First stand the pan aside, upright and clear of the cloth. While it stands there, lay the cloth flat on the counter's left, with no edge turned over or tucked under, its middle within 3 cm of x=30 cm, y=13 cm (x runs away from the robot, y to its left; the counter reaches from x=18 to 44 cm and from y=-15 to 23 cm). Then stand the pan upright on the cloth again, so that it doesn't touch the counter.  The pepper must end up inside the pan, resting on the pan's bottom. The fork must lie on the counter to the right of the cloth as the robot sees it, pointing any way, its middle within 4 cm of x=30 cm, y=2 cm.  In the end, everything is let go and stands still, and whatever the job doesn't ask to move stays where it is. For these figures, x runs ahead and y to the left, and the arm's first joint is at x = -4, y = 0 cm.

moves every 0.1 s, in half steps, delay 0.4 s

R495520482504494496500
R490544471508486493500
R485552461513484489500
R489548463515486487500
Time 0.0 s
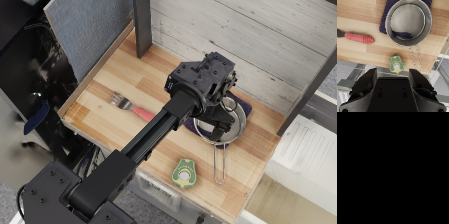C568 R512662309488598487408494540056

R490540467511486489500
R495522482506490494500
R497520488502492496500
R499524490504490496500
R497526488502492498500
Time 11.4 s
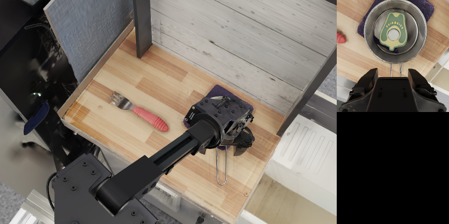C568 R523679305499600498400499509053

R502492500
R502494500
R502496500
hold
hold
hold
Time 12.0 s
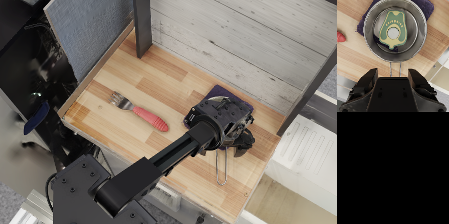C568 R523679305499600499400499509053

hold
R500512500502498500485
R500522500500498500485
R498524498498500502492
R498522498
R496524496
R496524496
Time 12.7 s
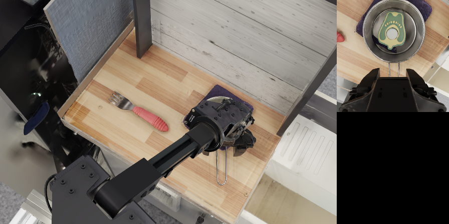C568 R524679305501600501400501507043

R498524498
R498522498
R498518498
R498512496
R498508498
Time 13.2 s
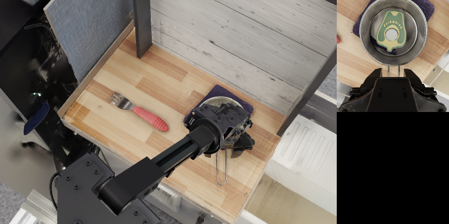C568 R524682305501600501400501507039

R498508498
R498508498
R498508498
R498504498
hold
hold
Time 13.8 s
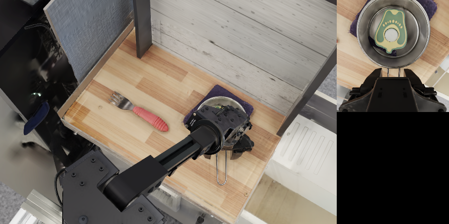C568 R524684305501600501400501507039

hold
R500500500500500500469
R500500500500500500469
R500500500500500500484
R498500500500500500489
R500500500500500500489
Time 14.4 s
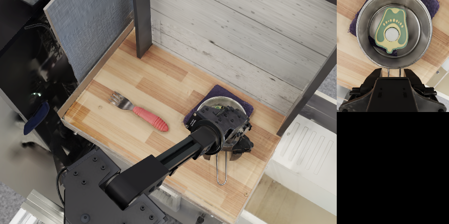C568 R524685304500600500400500507032

R500500502500500500489
hold
R500480504500508500490
R498462506500516500490
R494468502500520500490
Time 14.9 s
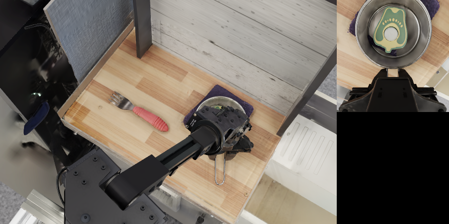C568 R524685304500600500400500507020

R490478501502520498490
R492482503502516498490
R496486502502508498490
R498490502
R498490504
R500490502
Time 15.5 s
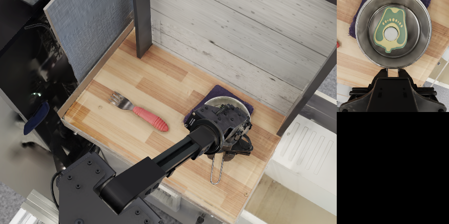C568 R523682304500600500403500522020

R498490502
R498492502
R500494502
hold
hold
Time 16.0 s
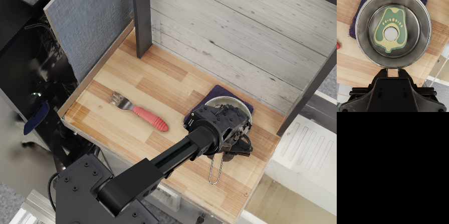C568 R523681304500600500403500524020

R492496499500516500490
R486492495500532500490
R482492495500534500490
R481496493500536500490
R481500493500536500490
R484498495500536498490
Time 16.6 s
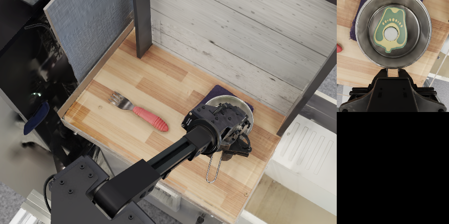C568 R522680304500600500406500533020

R484500495500534498490
R484500497502534500490
R486500495502536500490
R488500497502536498490
R486500497502536498490
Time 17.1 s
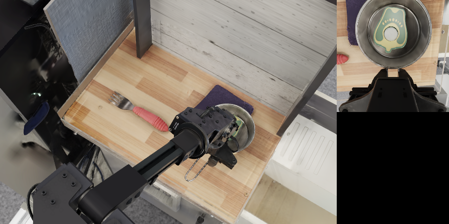C568 R516679301499600499425500567020

R486500497502534498490
R488500499502534498490
R490500499502536498490
R488502497502536498490
R488504497502534498490
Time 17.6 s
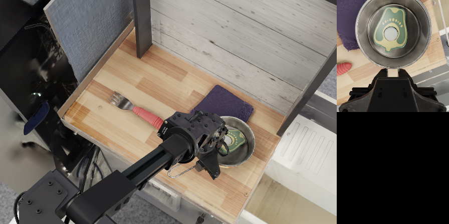C568 R513679300498600498450500587020

R490506499500534498490
R490506499502536498490
R492508501502536498490
R494508498502536498490
R496514498502536498490
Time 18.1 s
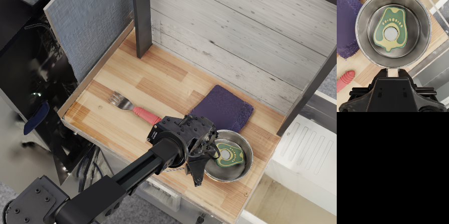C568 R509680299498600498483501599020

R496518498502536500490
R498520500500522500490
R500522498500510500490
R500520500500508500490
R498522498498508500490
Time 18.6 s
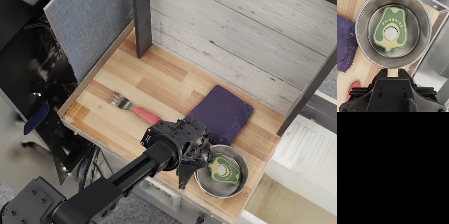C568 R507682298499600499519501598020

R500522500498508500490
R500522500500508502490
R498518498
R500512498
R500508498
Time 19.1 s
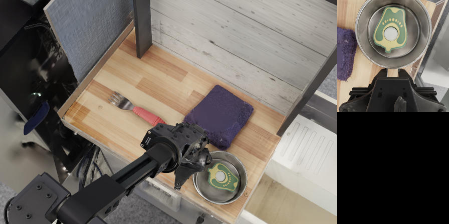C568 R507684298500600500531500595020

R500506500
R500506500
R502506498
R500506500
hold
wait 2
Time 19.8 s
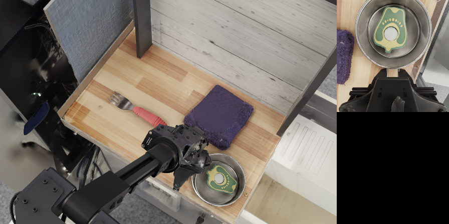C568 R507686298500600500532500595020

R500502498498500500515
R500502498498500500515
R500500500500500500511
hold
hold
